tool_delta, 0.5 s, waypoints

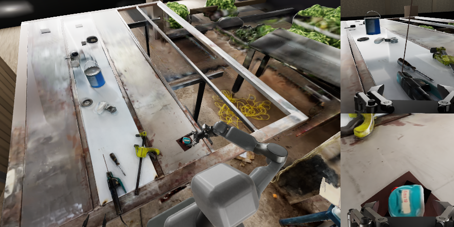R 132 1149 674, -70 71 7, 9 0 100, 88. L -396 1035 147, -5 24 97, 100 0 5, 89. Camera 1178, 0 77 64, 100 0 0

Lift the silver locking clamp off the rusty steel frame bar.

R500501440500500500501
